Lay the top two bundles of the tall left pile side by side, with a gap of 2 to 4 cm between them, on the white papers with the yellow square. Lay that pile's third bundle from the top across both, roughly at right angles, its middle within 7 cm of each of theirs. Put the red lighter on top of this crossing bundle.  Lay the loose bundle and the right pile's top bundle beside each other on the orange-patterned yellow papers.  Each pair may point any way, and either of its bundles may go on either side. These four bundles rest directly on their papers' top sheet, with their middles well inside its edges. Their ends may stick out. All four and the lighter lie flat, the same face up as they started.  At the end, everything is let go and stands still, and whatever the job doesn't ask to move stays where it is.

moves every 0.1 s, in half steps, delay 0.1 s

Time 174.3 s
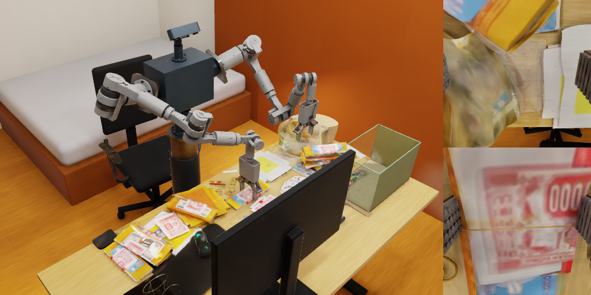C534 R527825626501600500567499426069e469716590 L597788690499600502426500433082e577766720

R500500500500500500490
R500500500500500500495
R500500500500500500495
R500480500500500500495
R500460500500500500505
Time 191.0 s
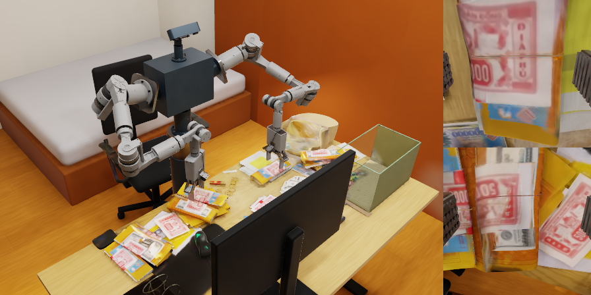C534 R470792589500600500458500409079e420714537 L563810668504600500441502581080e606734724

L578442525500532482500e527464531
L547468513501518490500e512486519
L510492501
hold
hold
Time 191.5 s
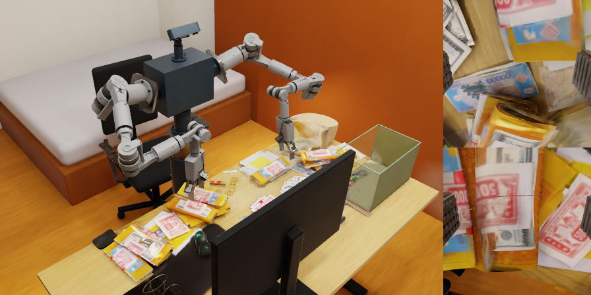C534 R470792589500600500458500409079e420714537 L576801672513599499457507590080e612727729

hold
L510500501498502498500e503498508
L536502506498506496500e513488530
L569504516499514494500e524472555
L600506527497520490500e529460580
L621502538500524486500e530450594
L627496548502526484500e524446595
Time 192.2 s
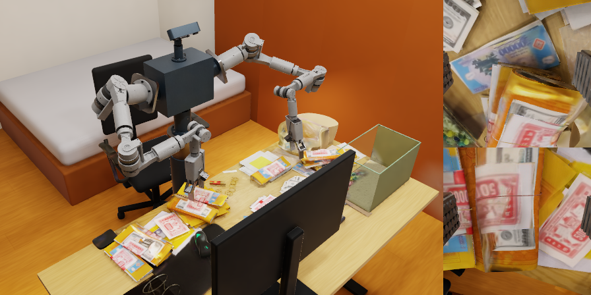C534 R470792589500600500458500409079e420714537 L592802675519598494471511595080e616721740

L623490552502526482500e518444595
L607488552504522484500e509448580
L585488546504518486500e505456565
L551492530503510490500e502474536
L521498514e500490514
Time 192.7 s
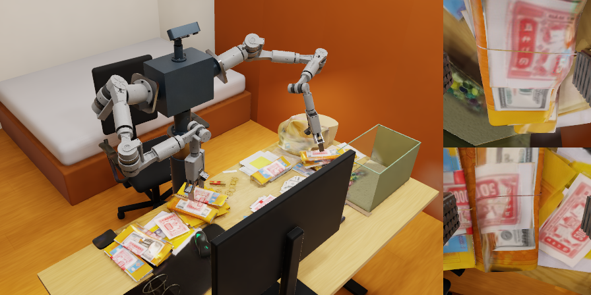C534 R470792589500600500458500409079e420714537 L619799686531595491493512599080e619708760

L504500502
hold
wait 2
L498512500
L498524500
L496528500502500498500
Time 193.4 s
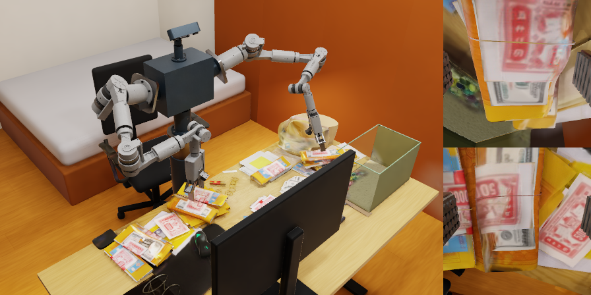C534 R470792589500600500458500409079e420714537 L620800687532594491495511599080e619708761

L498520500
L498522498e494530499
L502526498e492534503
L498532498
L500526498
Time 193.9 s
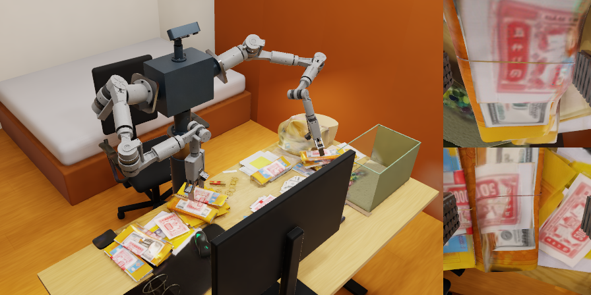C534 R470792589500600500458500409079e420714537 L620807687533594492494511599080e618714760

L500516500
L500512500
L500506500500500500495
L500502500500500500495e497510506
L500500500500500500495e498510504
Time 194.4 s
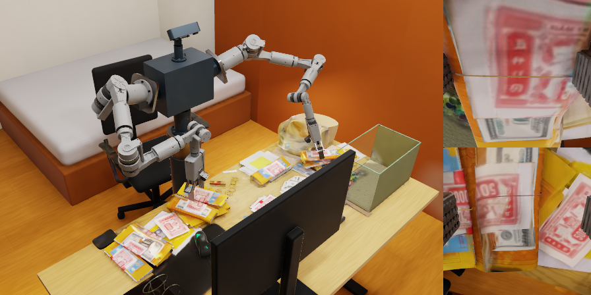C534 R470792589500600500458500409079e420714537 L620810686533594492494511599077e618716760

L498500500500500500490
L500500500500500500490
L500500500500500500490
L500500500500500500490
L500500500500500500495
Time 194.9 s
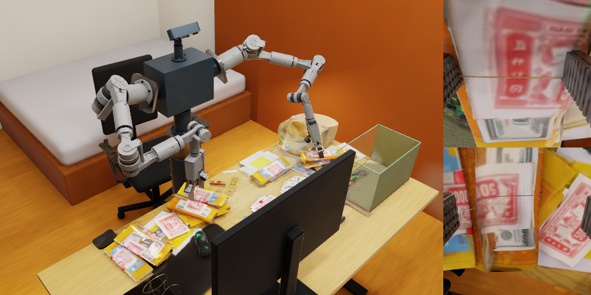C534 R470792589500600500458500409079e420714537 L620810686533594492494511599067e617717760

L500500502500500500495
L498480502500500500495
L498460504500500500505
L470454501500488502500
L444452498502476504500
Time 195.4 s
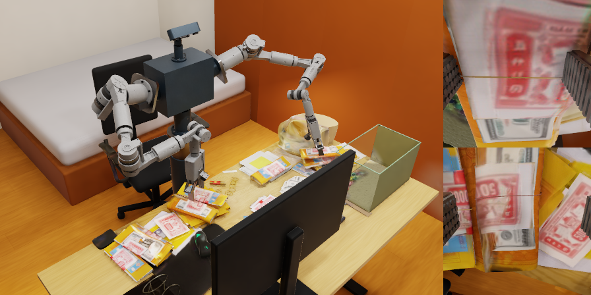C534 R470792589500600500458500409079e420714537 L619806688533594494492510599067e618716760

L431452490502476504500e496528443
L433450489502476504500e493532439
L457474489500488504500
L489492491
hold
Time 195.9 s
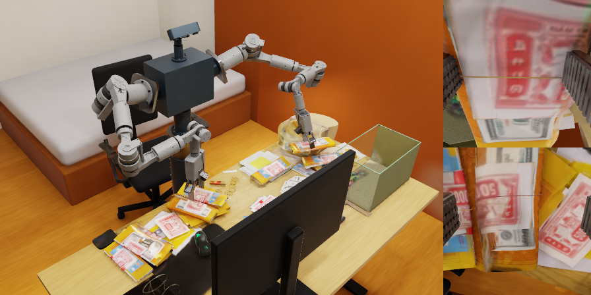C534 R470792589500600500458500409079e420714537 L605795686530595500474508596067e617720748

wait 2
L494502499e498504496
L476510495500494504500e494514483
L453520493501488506500e490528467
L429526488501486506500e482542448
L409530486501484508500e473550437
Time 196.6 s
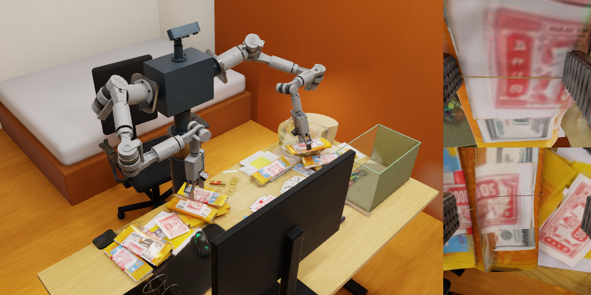C534 R470792589500600500458500409079e420714537 L598798686527596502467507594067e615725744

L397530487503482508500e464556430
L387528487503482508500e454562422
L380524491503482506500e444562421
L380518495506480505500e436560421
L382514497504482502500e430556424
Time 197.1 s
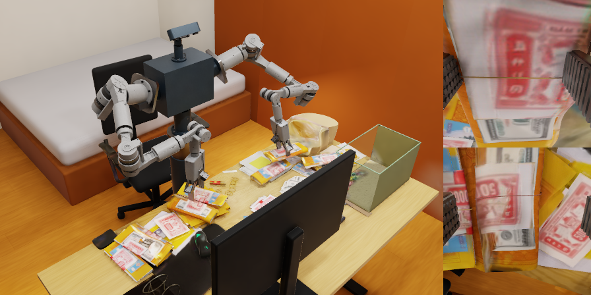C534 R470792589500600500458500409079e420714537 L570806684520597510449501586066e604739725

L390508498502484502500e429550432
L399502503502486502500e430542440
L413498502500488500500e433536448
L429498502500492498500e440528457
L447498504500494498500e453520469
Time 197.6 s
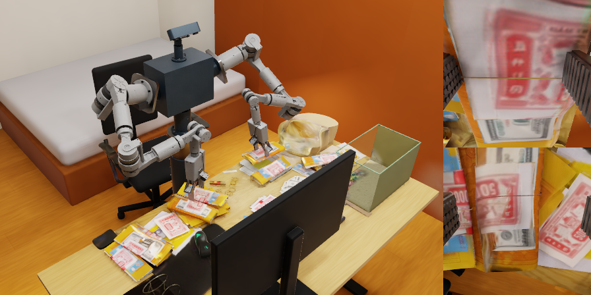C534 R470792589500600500458500409079e420714537 L545807684518597515436500577066e587751710

L468496502e474510483
L486498500e491504493
hold
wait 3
L500512500
L500524500
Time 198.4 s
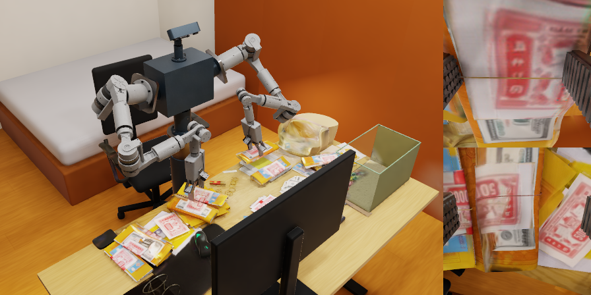C534 R470792589500600500458500409079e420714537 L539807684518597515435500576066e581753706

L502528500
L502528502
L502528502e490522521
L500526502e488524521
L496526504
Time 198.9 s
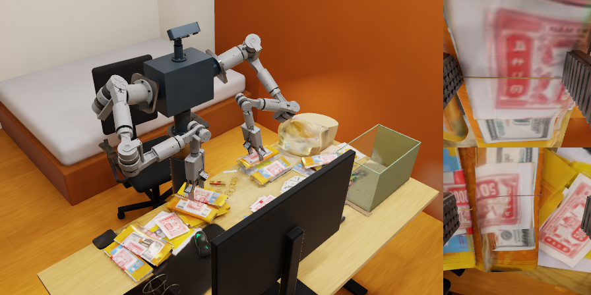C534 R470792589500600500458500409079e420714537 L539814684519597515435501576066e581756710

L500528500
L502524502
L502516502
L500510502e489516513
L500506500500498500515e489514511
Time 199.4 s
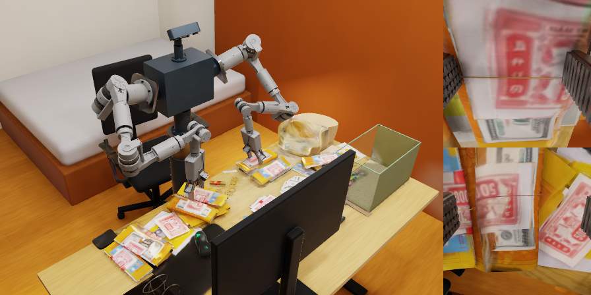C534 R470792589500600500458500409079e420714537 L539819684519597515435501576066e580758712

L496502500500498502515
L500500500500500500513
L500500500500500500505
hold
hold
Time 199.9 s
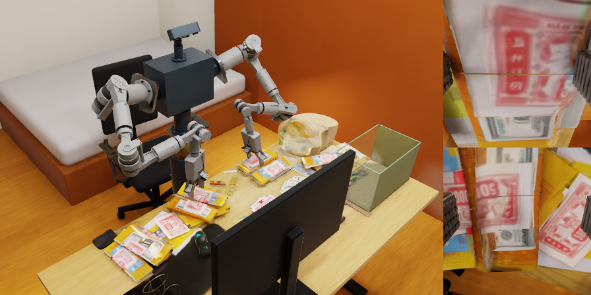C534 R470792589500600500458500409079e420714537 L539820684518597515435501576080e580760714

hold
L500478500
L500456500
L531448489496514504500
L562446485491526505500
L543468491494514501500e530486519
L514492498e501504510
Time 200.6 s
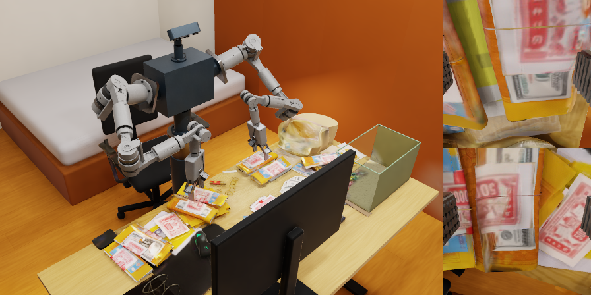C534 R470792589500600500458500409079e420714537 L547809683518598510443502582080e585755714

hold
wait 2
L500500498e502500500
L504500496502502502500e503500506
L513502493501502506500e509500513
L519504490501504508500e514500522
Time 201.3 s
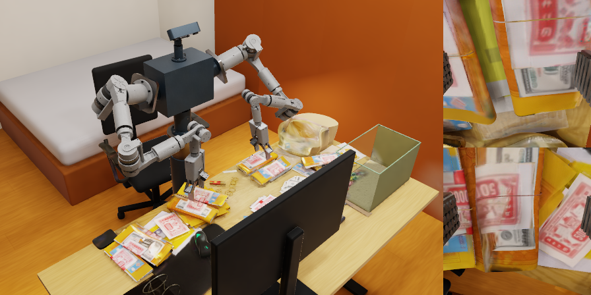C534 R470792589500600500458500409079e420714537 L548809682517598510445501583080e586756715

L527504489501506506500e515500526
L534504488499506508500e517500530
L542504487499506510500e520500538
L552504488499508510500e520500540
L558504486497510510500e521498545
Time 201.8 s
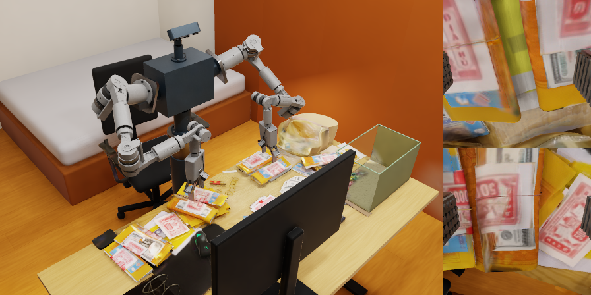C534 R470792589500600500458500409079e420714537 L556810679509599509451497587080e590755723

L568504487495510508500e521498547
L576504490495510508500e521496549
L581502493495510508500e521494551
L591498496493510505500e521492551
L595498500492512503500e520492553
